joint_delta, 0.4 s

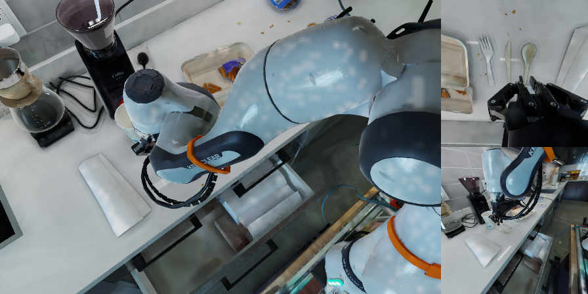R joints 5 14 16 -127 -18 150 35, 556 206 61, 19 -2 -98, 0 100 -2, 22. Camera 149 327 836, 34 -29 -89, -63 -77 0

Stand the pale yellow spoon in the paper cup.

R512560483526471540521499
